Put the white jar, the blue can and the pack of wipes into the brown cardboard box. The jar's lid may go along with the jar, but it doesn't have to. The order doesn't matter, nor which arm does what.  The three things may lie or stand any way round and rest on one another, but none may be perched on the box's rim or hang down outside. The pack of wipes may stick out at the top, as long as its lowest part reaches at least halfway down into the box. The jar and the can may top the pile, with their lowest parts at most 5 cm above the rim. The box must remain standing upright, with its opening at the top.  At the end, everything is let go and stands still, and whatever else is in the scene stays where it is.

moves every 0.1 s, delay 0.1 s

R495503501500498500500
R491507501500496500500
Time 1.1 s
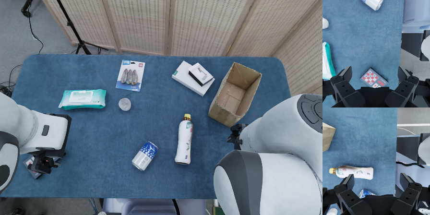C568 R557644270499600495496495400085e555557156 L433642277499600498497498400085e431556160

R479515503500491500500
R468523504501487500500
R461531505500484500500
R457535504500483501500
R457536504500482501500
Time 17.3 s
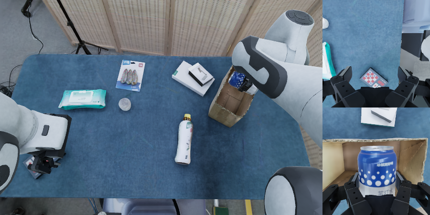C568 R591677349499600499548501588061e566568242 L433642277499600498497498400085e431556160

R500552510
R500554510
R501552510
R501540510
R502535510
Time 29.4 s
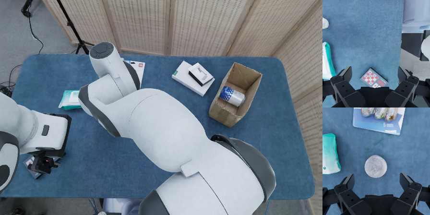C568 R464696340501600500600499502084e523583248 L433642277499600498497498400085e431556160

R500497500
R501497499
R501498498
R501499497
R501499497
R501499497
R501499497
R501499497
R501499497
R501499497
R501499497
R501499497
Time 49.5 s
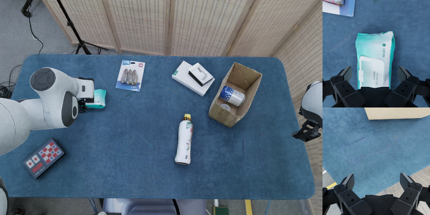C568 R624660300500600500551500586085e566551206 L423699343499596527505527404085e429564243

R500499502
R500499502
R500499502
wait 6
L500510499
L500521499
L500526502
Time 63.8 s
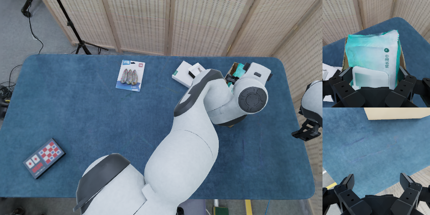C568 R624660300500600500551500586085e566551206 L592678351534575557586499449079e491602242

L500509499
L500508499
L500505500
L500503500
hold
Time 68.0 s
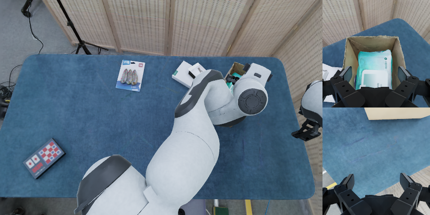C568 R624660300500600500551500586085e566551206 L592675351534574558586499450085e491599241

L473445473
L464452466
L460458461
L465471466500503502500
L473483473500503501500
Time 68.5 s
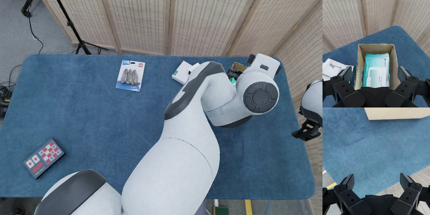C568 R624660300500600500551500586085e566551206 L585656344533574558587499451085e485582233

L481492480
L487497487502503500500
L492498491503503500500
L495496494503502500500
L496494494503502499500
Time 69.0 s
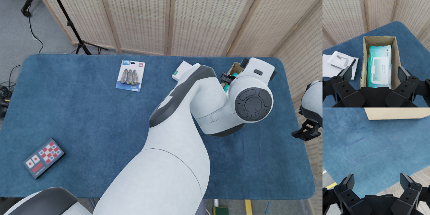C568 R624660300500600500551500586085e566551206 L577653337533576556587499450085e479573227

L498492496503502499500
L500493498503502498500
L502494500503502498500
L503495502503501498500
L504496503503501499500
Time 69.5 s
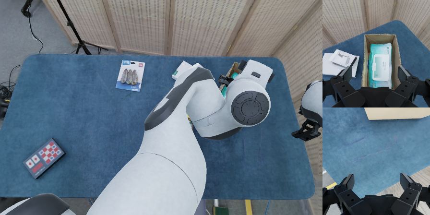C568 R624660300500600500551500586085e566551206 L575652335533576556587499450085e477570226

L505496503503502499500
L505497503
L504498503
L502500503
L501501503
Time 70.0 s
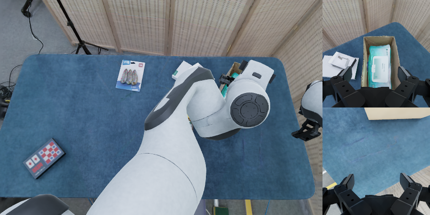C568 R624660300500600500551500586085e566551206 L576651335534574557586500449085e477570226

L501501503
L501501503
L501501503
L501501502
L502501502
L502501501
L502501501
L502501501
L502500501
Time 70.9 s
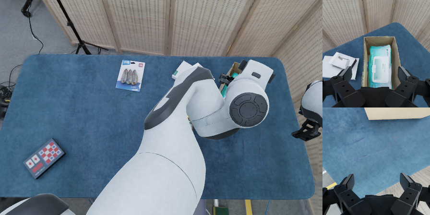C568 R624660300500600500551500586085e566551206 L576651335534574558586500449085e477571226

L502499501
L502499501
hold
hold
hold
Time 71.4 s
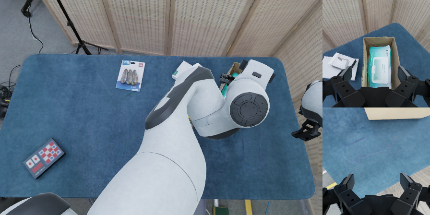C568 R624660300500600500551500586085e566551206 L576651335535574558586500449085e478571226

hold
hold
hold
hold
hold
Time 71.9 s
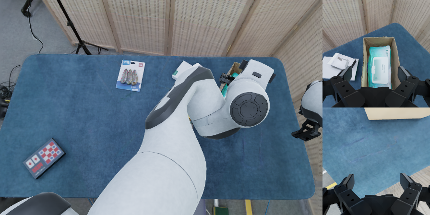C568 R624660300500600500551500586085e566551206 L576651335535574558586500449085e478571226

hold
hold
hold
hold
hold
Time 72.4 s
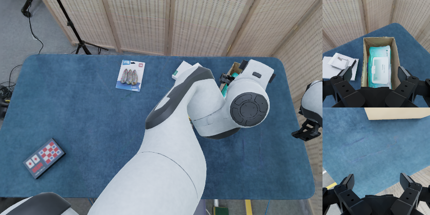C568 R624660300500600500551500586085e566551206 L576651335535574558586500449085e478571226

hold
hold
hold
hold
hold
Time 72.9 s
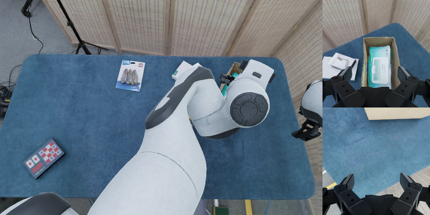C568 R624660300500600500551500586085e566551206 L576651335535574558586500449085e478571226

done
